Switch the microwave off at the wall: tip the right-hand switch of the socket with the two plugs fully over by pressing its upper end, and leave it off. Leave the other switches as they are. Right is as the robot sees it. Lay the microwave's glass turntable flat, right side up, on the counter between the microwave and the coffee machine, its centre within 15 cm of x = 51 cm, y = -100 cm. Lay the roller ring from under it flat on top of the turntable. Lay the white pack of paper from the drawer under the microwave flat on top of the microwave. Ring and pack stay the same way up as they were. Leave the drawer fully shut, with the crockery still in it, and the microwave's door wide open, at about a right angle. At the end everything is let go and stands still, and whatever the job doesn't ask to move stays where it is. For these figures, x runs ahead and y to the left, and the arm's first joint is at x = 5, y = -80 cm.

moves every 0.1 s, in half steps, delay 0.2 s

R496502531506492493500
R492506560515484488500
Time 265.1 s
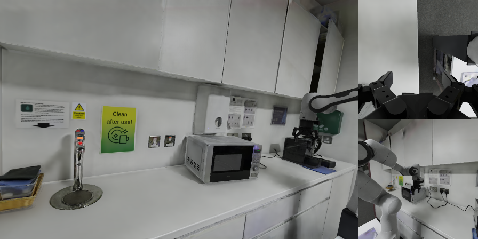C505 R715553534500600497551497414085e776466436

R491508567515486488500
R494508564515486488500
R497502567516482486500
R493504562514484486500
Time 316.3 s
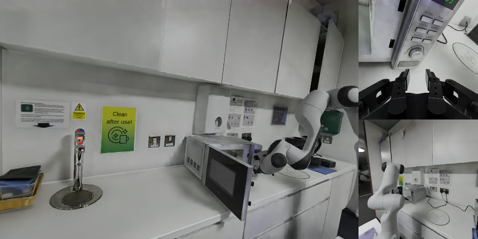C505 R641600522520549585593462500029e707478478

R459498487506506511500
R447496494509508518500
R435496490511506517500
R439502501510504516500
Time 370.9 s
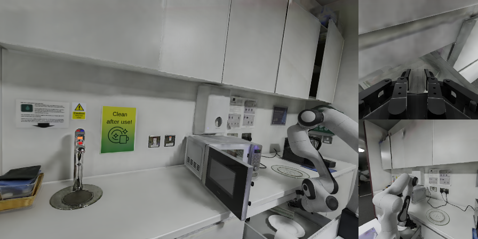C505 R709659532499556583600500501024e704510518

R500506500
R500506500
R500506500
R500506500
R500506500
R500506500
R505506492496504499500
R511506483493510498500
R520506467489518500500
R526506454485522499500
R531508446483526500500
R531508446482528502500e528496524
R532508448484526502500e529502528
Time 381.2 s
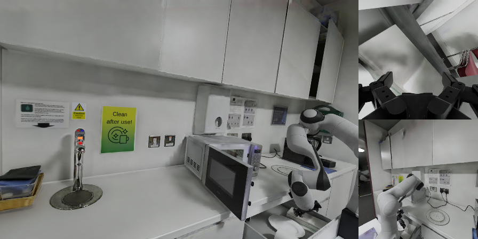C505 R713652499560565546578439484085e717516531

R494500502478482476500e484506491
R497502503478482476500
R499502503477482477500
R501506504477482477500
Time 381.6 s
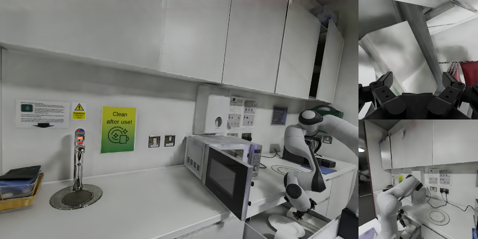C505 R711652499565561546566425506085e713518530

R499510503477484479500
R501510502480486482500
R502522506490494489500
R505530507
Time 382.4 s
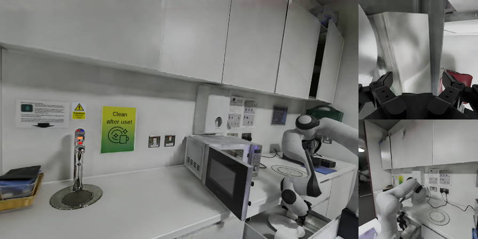C505 R714658500570557543548418530085e711526530

R523496517
R517484511502500495500
R510464509
R510450509
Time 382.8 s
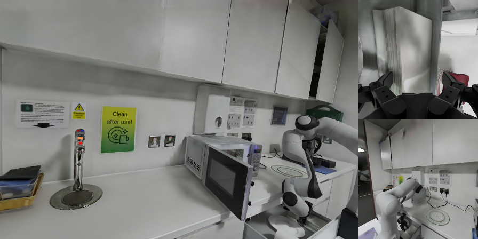C505 R718659503571554544546416529085e711525530

R515448512495500508500
R523454515489500517500
R531466521482500528500e595404514
R534474522481500530500e605404506
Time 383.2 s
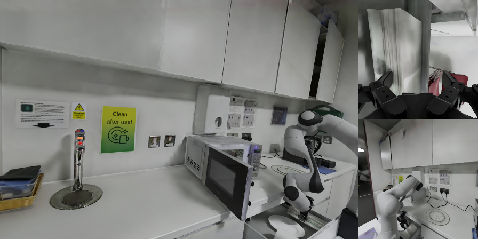C505 R719651504569558543549418531085e716516530

R534482524481500530500
R534486524481500530500
R534494522480500533500
R533496520480498533500
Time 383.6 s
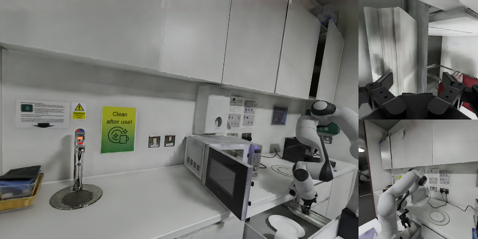C505 R723647506556575535564434540085e733500531

R534498522480498533500
R532502523480500533500
R534506524480500533500e585474471
R535508526481498530500e579486477
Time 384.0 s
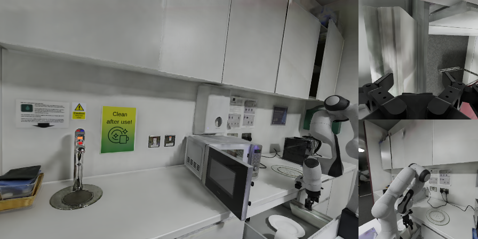C505 R728646509536591522577458548085e756488528

R534512524481498530500
R532516523480500533500
R523502517486500524500
R510484509491500516500
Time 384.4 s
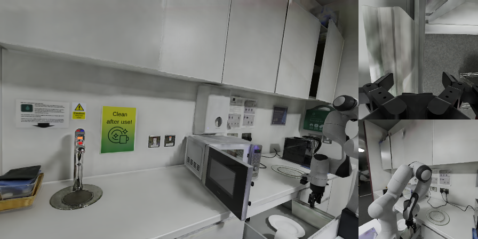C505 R734647513514599508584484553085e773485523

R485476495
R477480489e461476493
R481490490e468486499
R485492493
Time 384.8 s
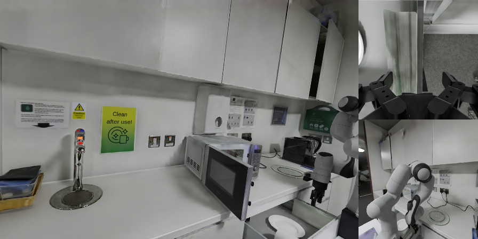C505 R736645514499600500585501553085e781485520

R490492497
R492492495
R492492495
R490492495
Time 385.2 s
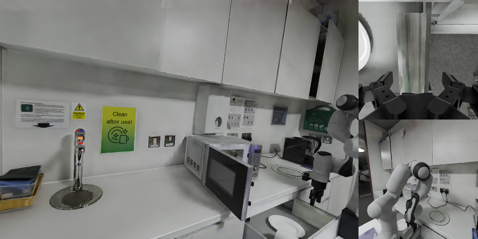C505 R732644512500600500585500553085e776483520

R493494498
R496496501
Re489496498
hold
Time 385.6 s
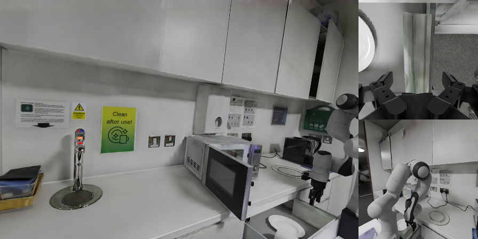C505 R730643511500600500585500553085e774482519

hold
hold
hold
hold
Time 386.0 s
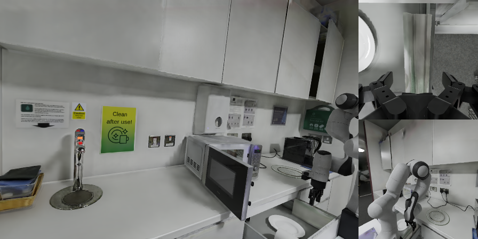C505 R730642511500600500585500553085e773481519

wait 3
R501516497
R501532497
R501544496
R499544498
R502538499
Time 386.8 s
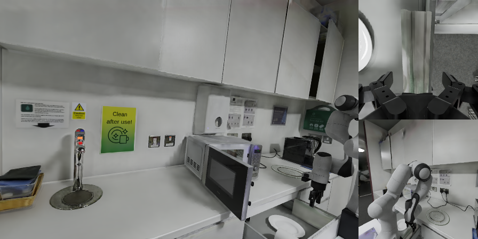C505 R731645511501600500585499553085e775484521

R501538497
R499524498
R498510501499500503460
R499498503501500502460
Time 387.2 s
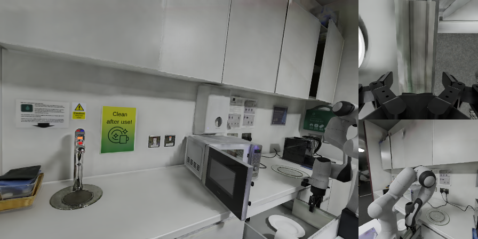C505 R731654510501600500585499553085e779494528

R500498500500500500460e491496499
R499500498500500500460e490498502
R497500499500500500460
R498498501500500500460
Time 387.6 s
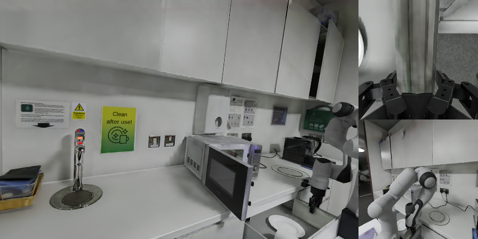C505 R731654510500600500585500553059e780495529

R501500502500500500460
R501500502500500500460
R503500501500500500460
R503500501500500500460
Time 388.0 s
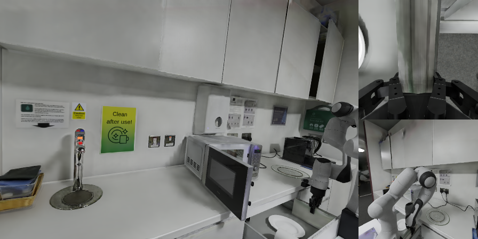C505 R731654510500600500585500553042e779495529

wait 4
R499488496
R495474491
R491462486
R488460485
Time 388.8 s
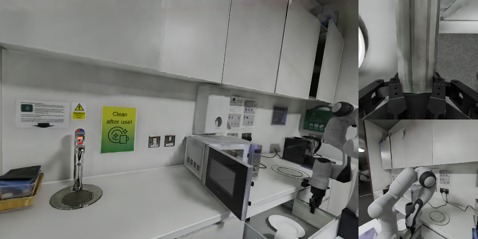C505 R731654510500600500585500553041e779494529

R490476489
R493492494
R494500496
R493500494
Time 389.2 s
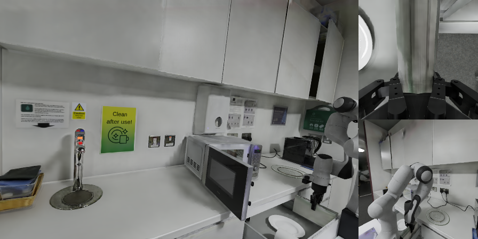C505 R730647509500600501585500553041e775487524

R496500495
R496500495
R497500497
R497498497
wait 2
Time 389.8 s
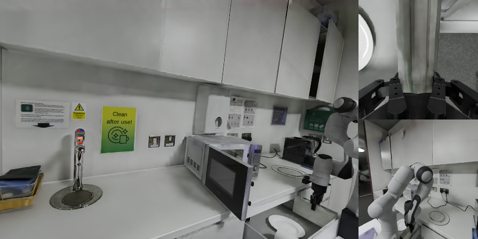C505 R730648508500600500585500553041e776487524

hold
hold
R476496486502484499490
R450492469502468499490
R458494473503478497490
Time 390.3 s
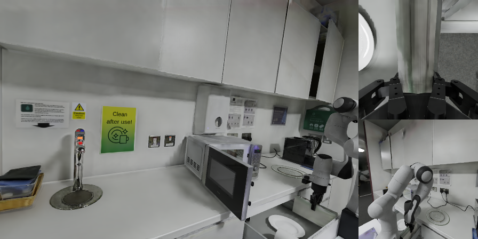C505 R729647508500600500584500555041e774487525

R459494476503478497490
R459492475503468497490
R466494476501480497490e451494499
R459494476503480497490
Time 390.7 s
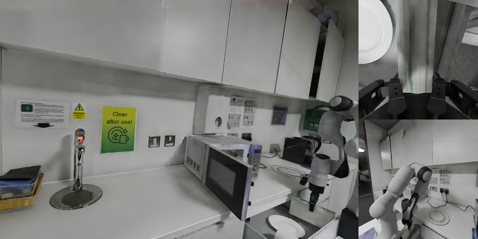C505 R720646502501600502571498571041e765486526

R452492475504468499490
R464494477500478500490
R461494476502480499490
R455494476504470499490e444494486
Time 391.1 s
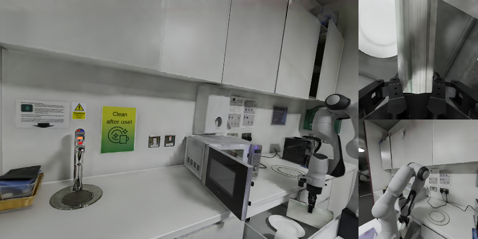C505 R711644496502600503556496583041e755485525

R462494478501478497490e448494487
R456492473504480499490
R454488474504472499490
R466492478501480497490
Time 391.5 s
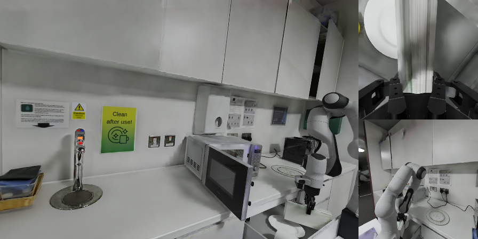C505 R703643491502600505541495591041e745484522

R456472473506486498490
R445452467508484499490
R432426453510482498490e466426383
R430420447514484497490e474422360
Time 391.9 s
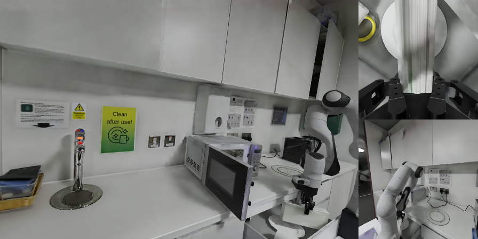C505 R695639486502600508527492596041e739480516

R432418453512486498490
R434422454511488496490
R435422456509488497490
R433418456512486498490
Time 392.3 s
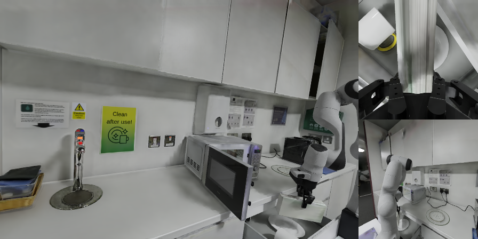C505 R680623475501599517515483597041e735467492

R431410470514486497490
R421396482518488498490e537504555
R423390511525492499490
R445410535528494500490
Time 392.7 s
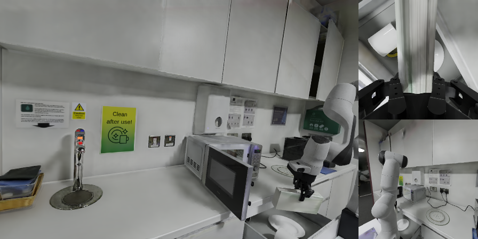C505 R667607468501597526505474597040e741463482

R447410543530494502490
R439400544529494502490
R442400545529494502490
R441402543529494502490
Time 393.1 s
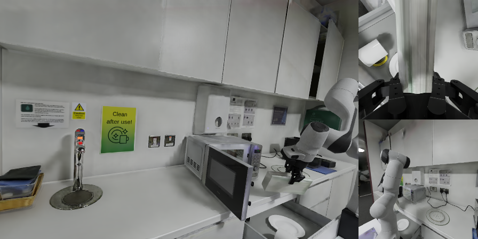C505 R656591473499591542501458591040e745463486

R442404545530494502490
R439400544530494502490
R439400544530494502490
R442400545530494502490
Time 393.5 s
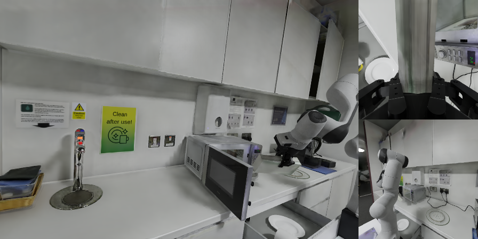C505 R643569483496579562497438579040e744462482

R441404547529494502490e486498473
R441408547529494504490e485500471
R446430552525494504490
R452450554520494503490
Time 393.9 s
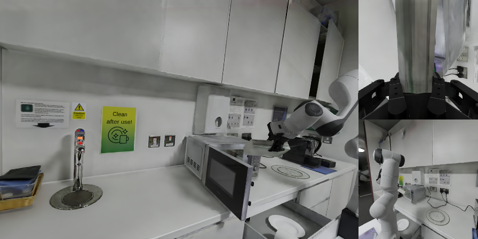C505 R632550491492564576494423564040e742461475

R461468544514494503490
R462476552514494503490
R460482559514492503490
R459488562514492503490
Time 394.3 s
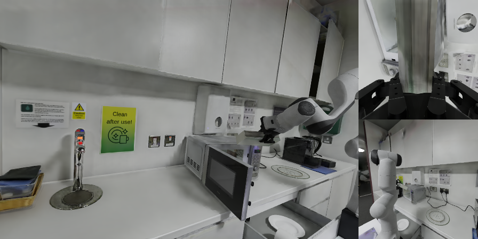C505 R624541500488554583493416554040e740461470

R460494559510490503490
R461500561510490503490
R461504568510490505490
R472500546508494504490
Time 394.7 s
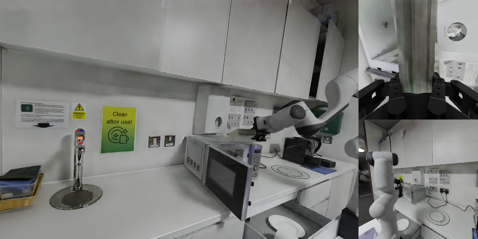C505 R616540512482547587490412546040e736462462

R473498542508494504490e471516451
R467498550508494504490e462522450
R460504570510492503490
R472502546505494502490
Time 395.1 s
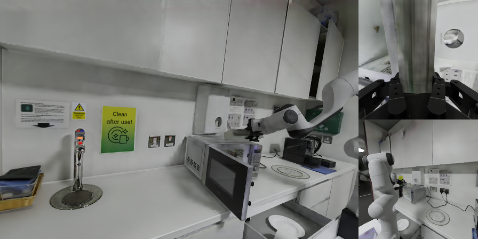C505 R610542523477542588489409540040e730465454

R472498540506494504490
R468500548508494505490
R467506561510494503490
R473508555508494504490
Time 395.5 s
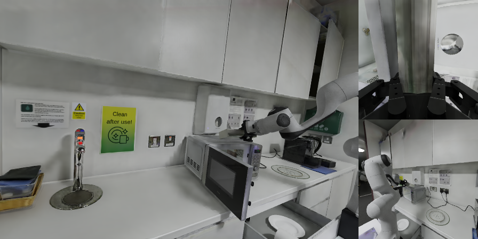C505 R605544531473539588488408537041e723469448

R475500537506496504490
R479502535
R486502526
R488496519e483516494
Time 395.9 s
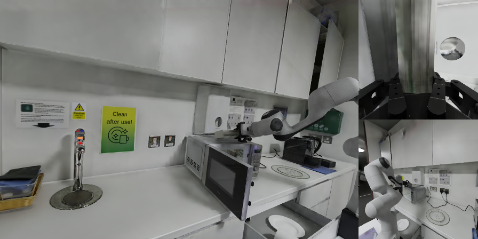C505 R600548543470533589488406531041e713475445

R491494516e485514493
R490496519503500503490
R491496516
R490494514
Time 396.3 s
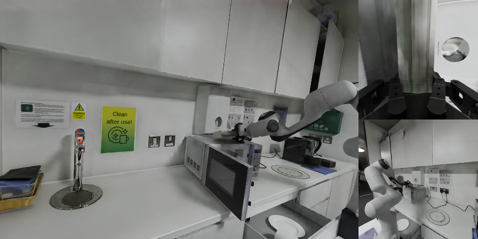C505 R599549547469533589489406531041e709479444

R491496516
R491498516503500501490
R491498512
R493496505
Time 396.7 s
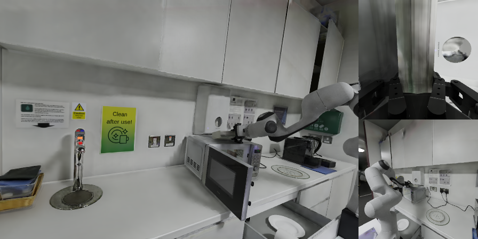C505 R598550550469532590489405530041e707481444

R496494501
R496494501
R496494501
R498494501
R499494503
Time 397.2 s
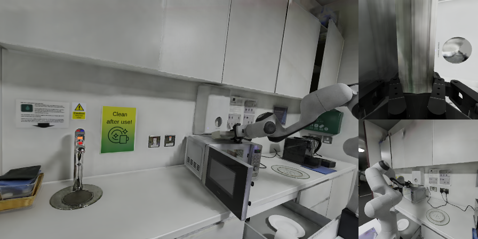C505 R597550550470532590489405530040e705482444

R501496502
hold
hold
hold
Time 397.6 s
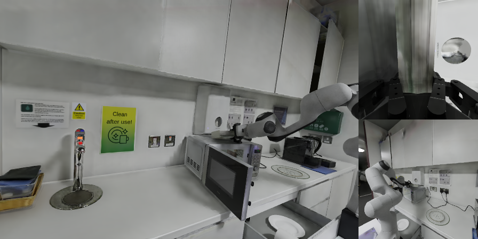C505 R597550551469532590489405530041e706481445

R498500505490500497529
R495500510478500493529
R501504497476500492529
R508510480480498492522
R514518452490500495513
